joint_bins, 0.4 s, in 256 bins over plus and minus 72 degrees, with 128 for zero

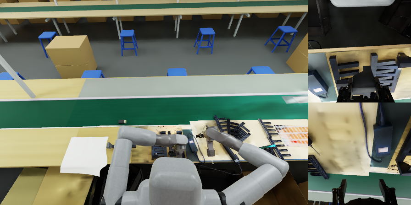R joints 92 65 -108 -104 -51 -38 52, 480 -310 162, 43 -8 -90, 0 100 -9, 70. L joints -100 -5 116 -86 -3 -1 -68, 351 -78 131, 15 8 -99, -1 100 8, 46. Camera -96 54 1217, 66 0 -75, -1 -100 -2

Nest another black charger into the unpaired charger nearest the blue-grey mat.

128 128 128 128 128 128 128 255 127 127 129 128 127 128 129 99
